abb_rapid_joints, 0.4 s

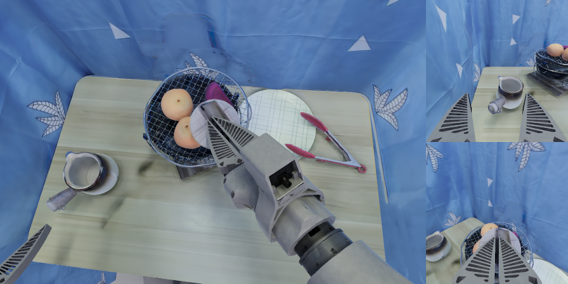R joints -75 -29 -5 -154 22 -57 9, 452 -27 292, 70 55 -45, 62 -79 0, 4. L joints 130 -4 -27 -129 -20 -12 -24, 230 381 185, 90 0 -44, 0 -100 0, 118. Base. Camera 301 -57 679, 29 7 -95, 10 -99 -5
T_ROB_R: MoveAbsJ [-75.2,-28.7,-4.9,-154.1,22.3,-57.3,9.1], vmax, fine, tool0;
T_ROB_R: g_MoveTo 3.6;
T_ROB_L: MoveAbsJ [129.6,-3.7,-27.2,-129.0,-20.0,-11.7,-23.7], vmax, fine, tool0;
T_ROB_L: g_MoveTo 118.3;
Set_base [0.0,0.0,0.0];

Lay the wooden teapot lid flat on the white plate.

T_ROB_R: MoveAbsJ [-72.7,-24.0,1.1,-148.4,23.2,-62.0,6.7], vmax, fine, tool0;
T_ROB_R: g_MoveTo 0.0;
T_ROB_L: g_MoveTo 119.9;
Set_base [-0.1,0.1,0.0];
